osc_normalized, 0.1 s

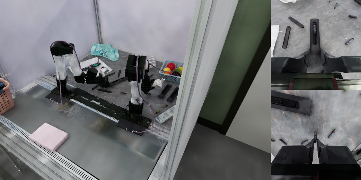R 241 -281 43, 14 -34 -93, -99 -8 -12, 9. L 235 47 18, 81 -46 -37, -50 -87 0, 44. Camera -712 -644 902, 70 33 -64, 43 -90 0

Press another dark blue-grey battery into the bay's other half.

[0.013, 0.068, 0.023, 0.018, 0.005, 0.059, 1.00, 0.000, 0.000, 0.000, 0.000, 0.000, 0.000, 1.00]
